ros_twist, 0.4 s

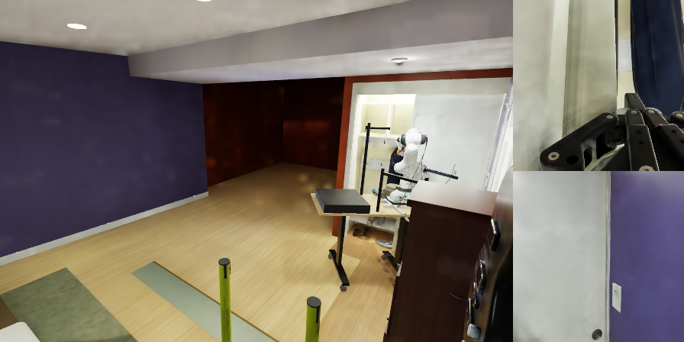R 493 -198 450, 60 -55 -58, 67 75 -2, 0. Camera -2634 1396 1067, 96 5 -26, 5 -100 0

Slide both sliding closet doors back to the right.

twist: {linear: {x: 0.023, y: 0.109, z: -0.020}, angular: {x: 0.04, y: 0.03, z: 0.01}}
gripper: {position: 0.031}
